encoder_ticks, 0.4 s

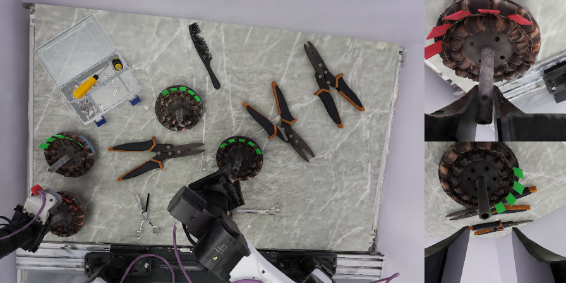R joints 53 128 126 -84 17 -68, 321 -8 158, 26 -14 -96, 84 53 16, 50. L joints 44 90 66 -72 8 72, 160 475 104, 2 -18 -98, -46 -87 15, 15. Camera 477 96 804, -10 -8 -99, 5 -100 8
2657,3509,3476,1087,2243,1274,50,2552,3076,2800,1226,2134,2870,15

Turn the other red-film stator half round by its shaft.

2656,3552,3523,1027,2266,1237,51,2471,3012,2790,1239,2051,2626,0
